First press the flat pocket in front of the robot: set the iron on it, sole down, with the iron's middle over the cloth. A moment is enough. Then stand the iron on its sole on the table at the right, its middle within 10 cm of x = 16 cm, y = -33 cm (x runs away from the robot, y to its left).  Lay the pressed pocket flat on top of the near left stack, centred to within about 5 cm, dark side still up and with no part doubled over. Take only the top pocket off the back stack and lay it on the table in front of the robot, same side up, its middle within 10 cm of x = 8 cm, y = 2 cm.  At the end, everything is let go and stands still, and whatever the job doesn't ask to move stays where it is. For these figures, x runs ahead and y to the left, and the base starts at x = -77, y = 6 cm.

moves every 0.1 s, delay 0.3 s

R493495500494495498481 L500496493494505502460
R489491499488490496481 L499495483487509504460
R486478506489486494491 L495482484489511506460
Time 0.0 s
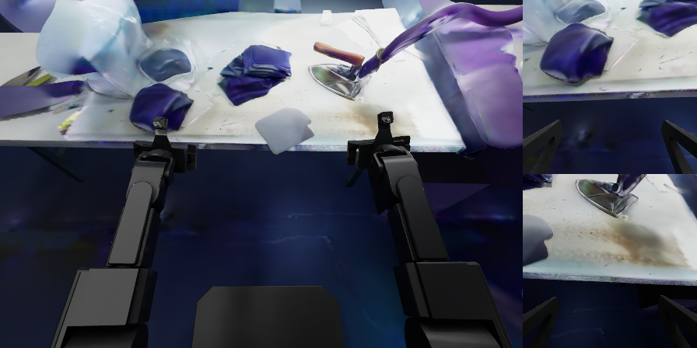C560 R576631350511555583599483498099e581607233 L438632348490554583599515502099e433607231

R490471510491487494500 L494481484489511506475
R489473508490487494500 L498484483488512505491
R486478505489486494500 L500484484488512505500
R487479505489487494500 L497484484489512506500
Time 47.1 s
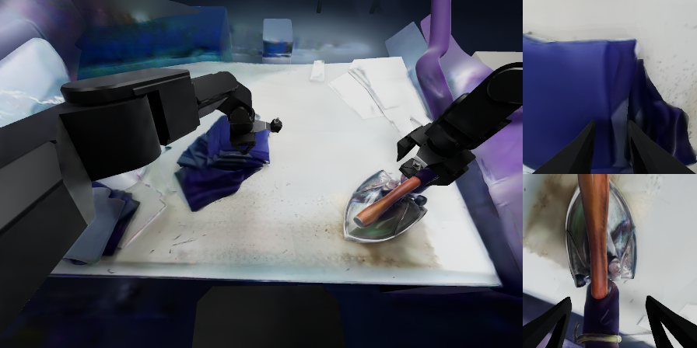C560 R587613317500600501445499583074e629517281 L488643355500600499504499400032e451551308

L500498502
L500498502
L500498502
L500498502
L500498502
L500498502
L500498501
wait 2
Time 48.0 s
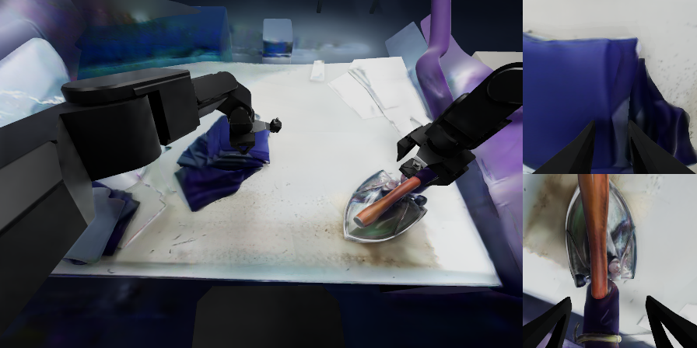C560 R587613317500600501445499583074e629517281 L488643356500600500504500400032e451551308

hold
L501502502
L500504503
L498504503
L497504502
L496505502
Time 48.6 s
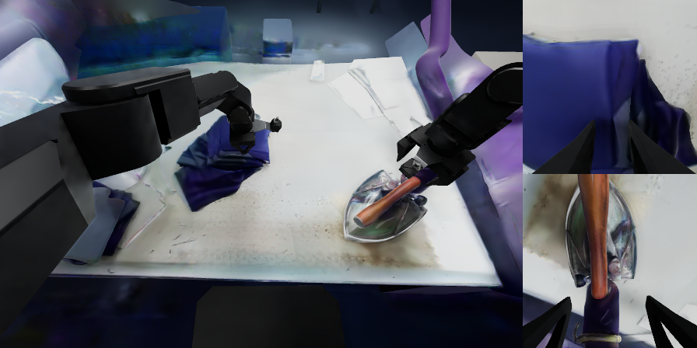C560 R587613317500600501445499583074e629517281 L488644356501600500504500400032e452551308

L498505501
L499506500
L499507499
L498507498
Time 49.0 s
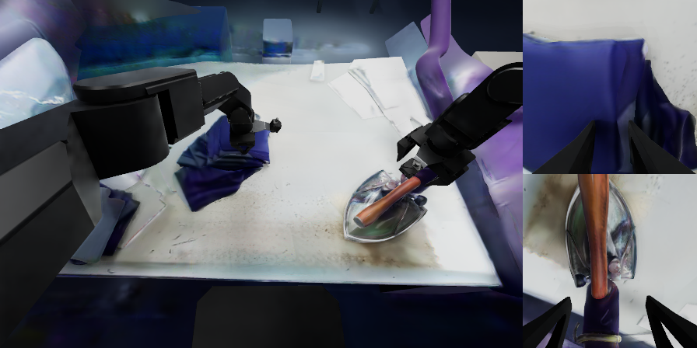C560 R587613317500600501445499583074e629517281 L488645357500600500504500400032e455551308

L498508497
L498509497
L498510496
L498510496
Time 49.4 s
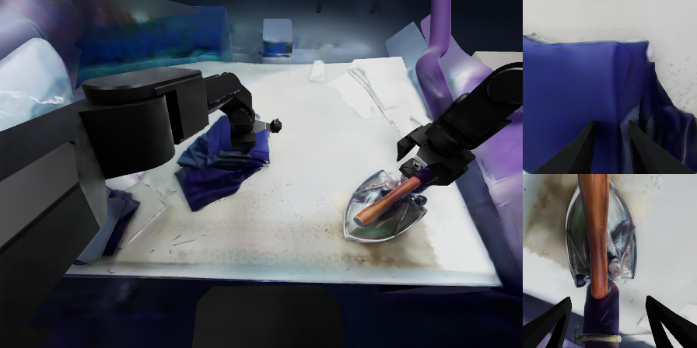C560 R587613317500600501445499583074e629517281 L488646358500600501504501400032e457551308

L497511496
L500500500500500500500
L500500500
L501503497
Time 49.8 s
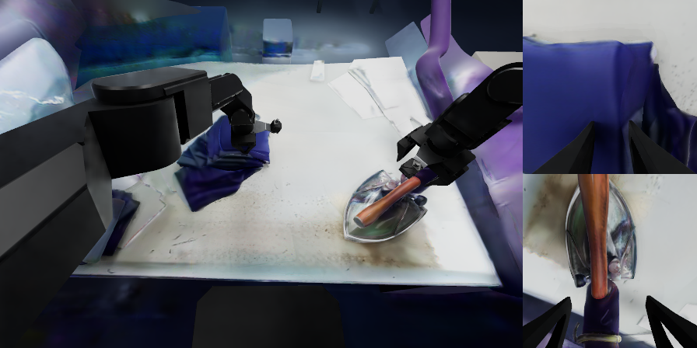C560 R587613317500600501445499583074e629517281 L489647358501600501503501400032e460551308

L500505496
L497504496
L497503496
L498503496499500500467
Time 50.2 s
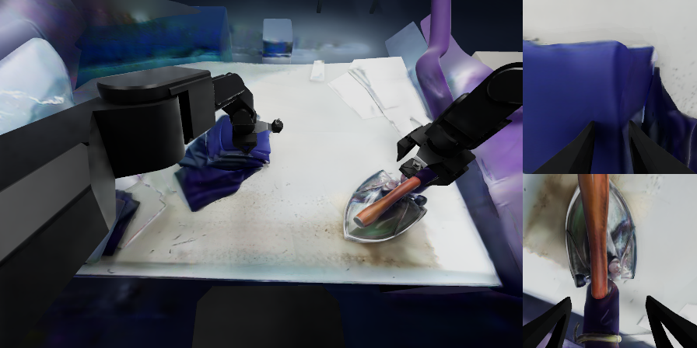C560 R587613317500600501445499583074e629517281 L489647359501600501503501400032e462551308

L501503495499500499467
L501503496499500499482
L500504495499500498492
L498504496499499499492
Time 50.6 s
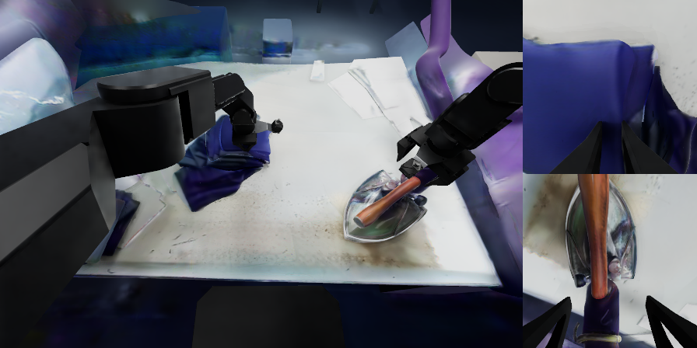C560 R587613317500600501445499583074e629517281 L489647359500600502503502400008e461551308

L498503497499500499492
L498496499
L497489500
L500482500
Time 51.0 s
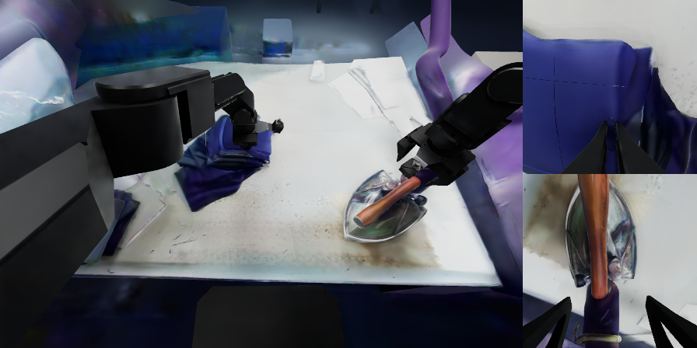C560 R587613317500600501445499583074e629517281 L490647358501600501502501400008e460550308

L504479499
L507483502
L507489504
L504494504
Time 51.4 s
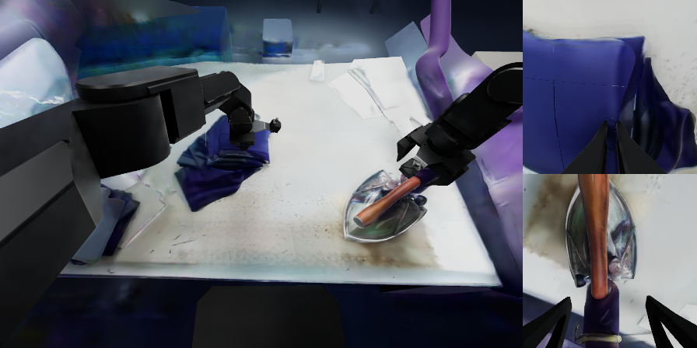C560 R587613317500600501445499583074e629517281 L488644356499600499504499400008e455550308

L503495503
L502495504
L503495503
L501496503
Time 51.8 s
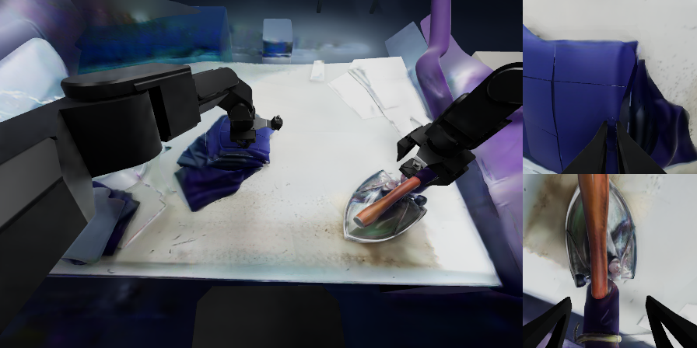C560 R587613317500600501445499583074e629517281 L489642356500600500503500400008e452550309

L501497502
hold
hold
L499488493
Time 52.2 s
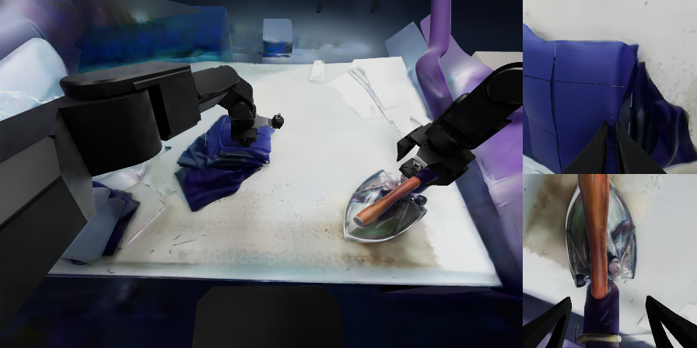C560 R587613317500600501445499583074e629517281 L489641357501600500502500400008e451549309

L500475486
L504465473
L510460462500503498492
L517474455500505497492
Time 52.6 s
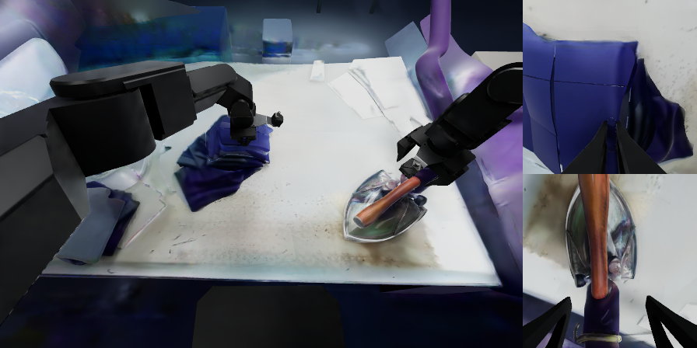C560 R587613317500600501445499583074e629517281 L487636355499600500505500400008e444549308

L519491454500506497492
L516501452498505499492
L510508463496504499492
L509513467497503499492
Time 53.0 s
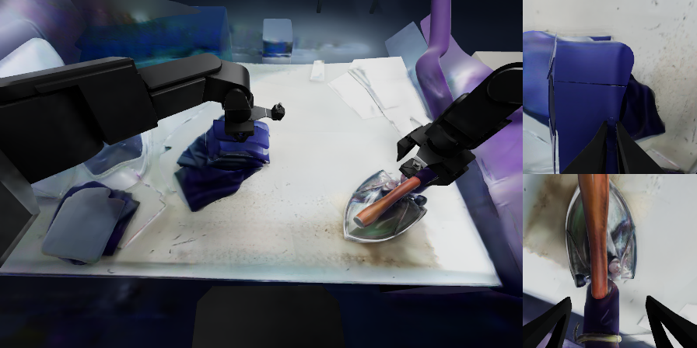C560 R587613317500600501445499583074e629517281 L489621345499600504505504400008e429548304

L508518466
L509525455497503500492e497513493
L507521464497504500492e500505498
L502519467498504502492
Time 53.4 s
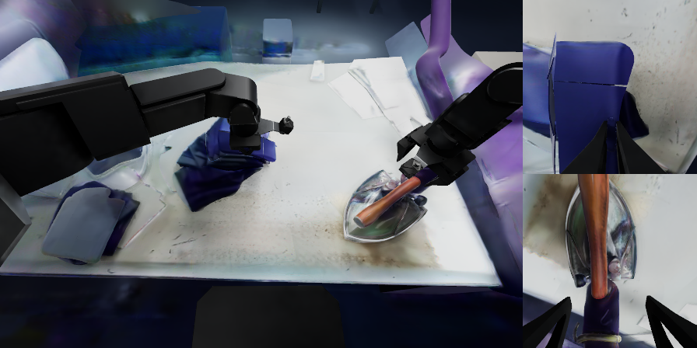C560 R587613317500600501445499583074e629517281 L492622336500600503504503400008e426551302

L503521465
L504525458497502501492
L503531451495503501492
L501529454496503501492e500516491
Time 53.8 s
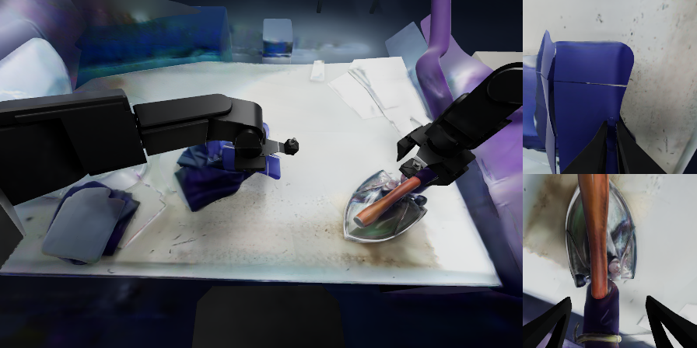C560 R587613317500600501445499583074e629517281 L495627326501600504503504400008e425554300

L500525460497502501492e500511494
L499524461498503502492
L499527457497502501492
L499527456496502501492
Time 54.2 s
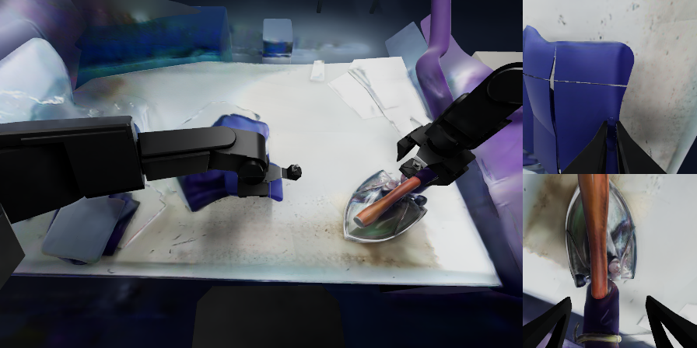C560 R587613317500600501445499583074e629517281 L497635313501600502502502400008e424560297

L498526456496502501492
L499523459
L499521462497501500492
L499519464497502501492
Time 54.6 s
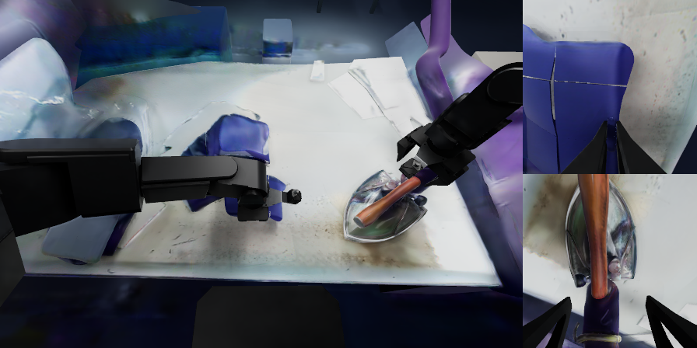C560 R587613317500600501445499583074e629517281 L497642303500600503502503400008e424565293

L499516469497502501492e503510494
L499515470497502501492e503508495
L499512477497502501492
L500511478497502500492
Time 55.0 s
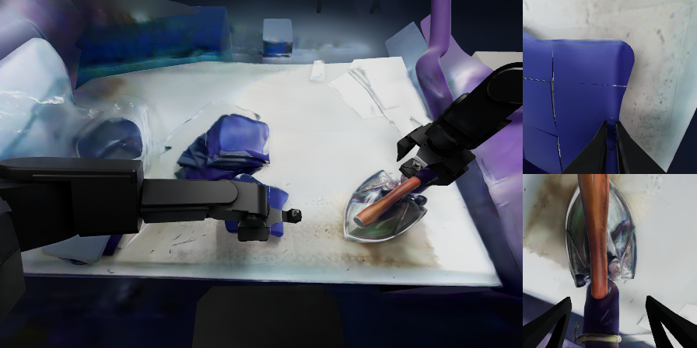C560 R587613317500600501445499583074e629517281 L497648293500600503502503400008e424570290

L500511478
L499511477
L499511477
L499510479
